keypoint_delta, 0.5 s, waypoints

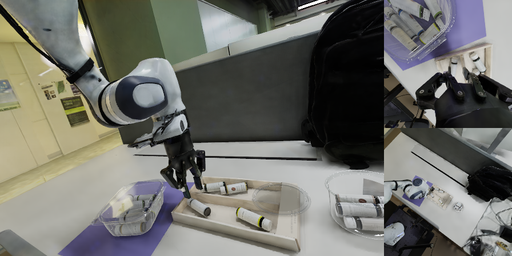R -62 283 448, 5 100 -7, 75 1 67, 36. Camera 341, -6 24 97, 97 22 0

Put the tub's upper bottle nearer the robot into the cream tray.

R604441452498498487488502509
